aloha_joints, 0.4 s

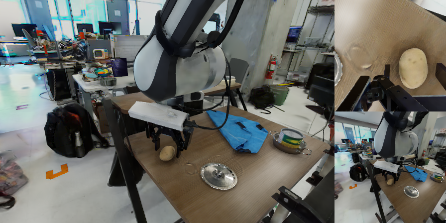R joints 35 58 -18 -92 25 146 60, 634 212 25, 0 0 -100, 83 56 0, 64. Camera 275 438 355, 77 -48 -42, -51 -86 3
[0.607, 1.016, -0.310, -1.597, 0.441, 2.543, 1.052, 0.75]

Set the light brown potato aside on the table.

[0.603, 1.022, -0.310, -1.586, 0.436, 2.533, 1.047, 0.70]
